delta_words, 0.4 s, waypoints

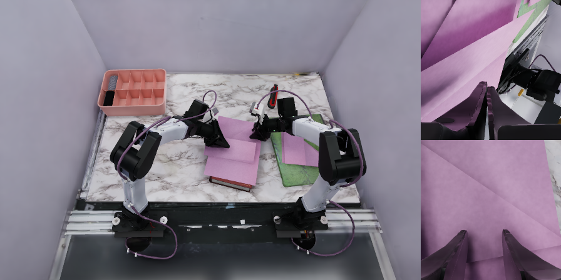R 194 871 535, -76 59 28, 35 1 94, 31. L 77 844 462, 82 58 5, 57 -82 5, 0. Camera 946, 1 87 49, 100 -1 0

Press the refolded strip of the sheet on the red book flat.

R right 8 down 24 near 13 tipnear 4 cw 1 tipright 2 close 1 L right 33 down 14 away 12 ccw 4 tipleft 12 open 1
